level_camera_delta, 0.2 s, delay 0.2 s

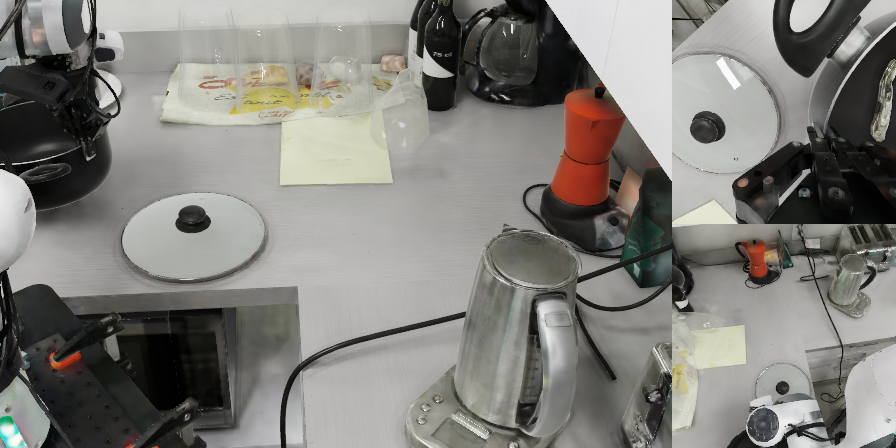R -411 767 1228, 2 100 -2, -86 3 51, 4. Camera 911, 0 60 80, 100 0 0

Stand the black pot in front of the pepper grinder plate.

R496536513502500501496
